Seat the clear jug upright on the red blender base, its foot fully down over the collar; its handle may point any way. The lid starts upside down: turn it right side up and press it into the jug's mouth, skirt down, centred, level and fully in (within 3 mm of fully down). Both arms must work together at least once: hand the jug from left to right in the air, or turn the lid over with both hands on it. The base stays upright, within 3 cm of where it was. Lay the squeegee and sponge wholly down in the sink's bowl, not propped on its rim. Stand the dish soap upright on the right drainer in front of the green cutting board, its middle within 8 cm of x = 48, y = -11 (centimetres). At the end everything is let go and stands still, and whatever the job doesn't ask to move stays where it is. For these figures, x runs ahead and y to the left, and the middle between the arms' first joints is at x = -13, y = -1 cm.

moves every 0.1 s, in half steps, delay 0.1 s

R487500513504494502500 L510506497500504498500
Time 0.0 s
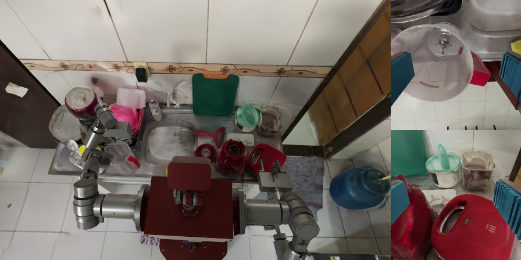C562 R593784354504534594600504494075e583751218 L404774379500600498600500492075e378745347

R477496527508488502500 L520512497502510496500
R451496555514472503500 L542526492502520492500e481502489
R428498578520460505500e620556572 L561538489501528486500e479506487
R421498590520456505495 L573544486501536484500
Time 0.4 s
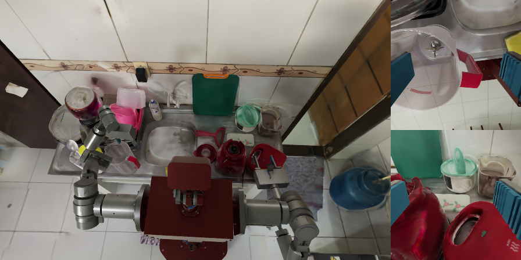C562 R585785362489528595599507510075e594757225 L411778378505600499598495480075e377746346

R417496593518454503495 L581550482501540484500
R415502595508460500484 L585554481503540482500
R417510593498466492485 L583554481503538482500
R417516591481472483481 L579558480505538486500
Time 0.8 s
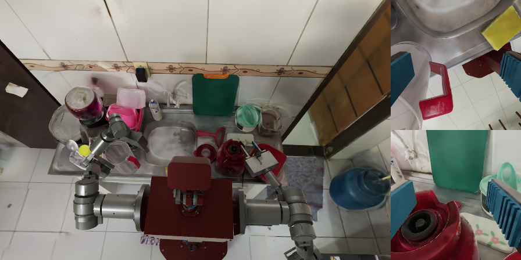C562 R567787381458521588591506541060e618765253 L428789374517598497586483452075e379752342

R415520591469480478485 L575560478507540488500
R417526589460486472485e537442742 L569564474509540489500
R421532590452490467489e479432744 L567570472512538491500
R422528580454494470495 L560574471514538493500
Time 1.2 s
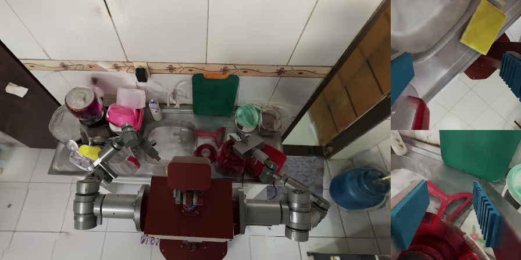C562 R551796400455552573586503551037e631757298 L444803370525597496565480427075e382760337

R427538560458496472500 L558578467518538495500
R448554529467506474500 L556576465516536497500
R460574496473514475500 L554572471516536495500
R467582486475516475500e392522534 L547560475514530495500
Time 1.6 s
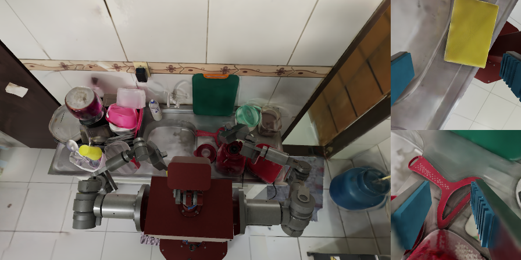C562 R540808410471579554588499548034e614748331 L456819363528596500541488409075e385767330

R469580486475516475500e383524522 L535548480512524497500e524530463
R471570490477516479500 L523530487508516498500e526528463
R469560488481512483500 L516518491504508498500
R477540491487508489500 L508508498
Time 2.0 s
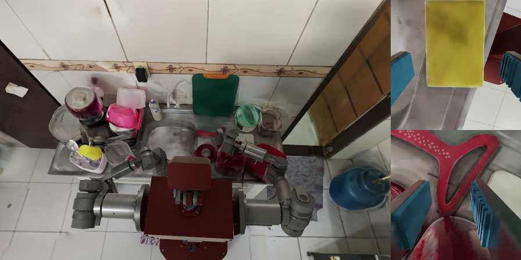C562 R537826407493592540592491537034e593750336 L463829359530595502525495403075e388772323

R480520495494504494500
R484506497e472508494 Le517510485
R490498499e488510493 Le517510485
R490496501
